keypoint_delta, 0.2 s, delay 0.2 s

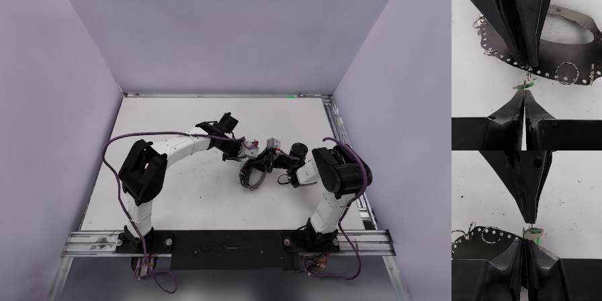R 102 765 404, -99 5 15, 15 2 99, 2. L 62 759 417, 68 73 -7, -26 15 -95, 3. Camera 854, 0 86 52, 100 0 0

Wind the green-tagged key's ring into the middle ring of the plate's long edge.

R500500504500500504499500496 L500500500499501502497502494
